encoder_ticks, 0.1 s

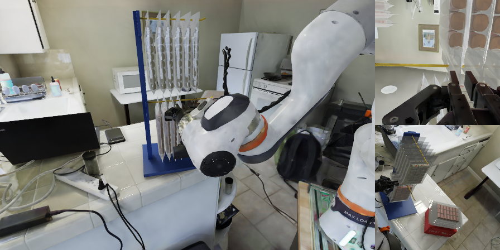R joints 3 6 36 -125 -96 92 129, 595 140 253, 71 -71 0, 71 71 0, 16. Camera 264 652 466, 46 -78 -42, -86 -51 0
2082,2120,2462,625,951,3092,3521,16

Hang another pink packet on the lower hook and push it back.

2099,2105,2476,610,980,3072,3525,16
